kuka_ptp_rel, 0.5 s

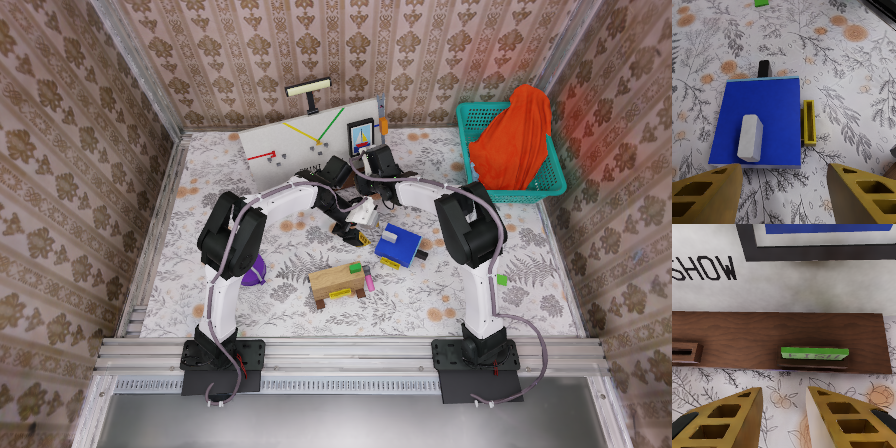R joints 26 122 80 -4 2 6, 491 -57 57, 63 29 -72, 36 -93 -5, 24. L joints -39 120 87 -37 49 72, 290 -62 98, -27 -74 -62, -91 41 -10, 47. Camera -165 4 949, 49 2 -87, 0 -100 -3

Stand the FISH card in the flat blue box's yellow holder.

R: PTP_REL {A1 0.27, A2 0.16, A3 0.06, A4 0.08, A5 -0.02, A6 -0.04}
R: GRIP(24.3)
L: PTP_REL {A1 0.16, A2 0.03, A3 0.07, A4 -0.04, A5 -0.05, A6 0.22}
L: GRIP(47.8)
